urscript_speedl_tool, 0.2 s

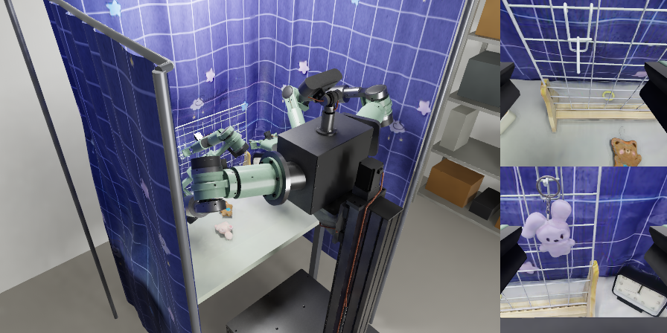R 37 904 1558, -51 28 82, 84 -4 54, 75. L -247 856 1378, -49 61 62, 77 -2 63, 74. Camera 1265, 0 56 83, 100 0 0

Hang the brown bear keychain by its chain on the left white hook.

speedl(in_tool([0.004, 0.008, -0.007, -0.03, -0.04, 0.04]), a=5) # right
rq_move(0) # right
speedl(in_tool([0.000, 0.000, 0.000, 0.00, 0.00, 0.00]), a=5) # left
rq_move(0) # left
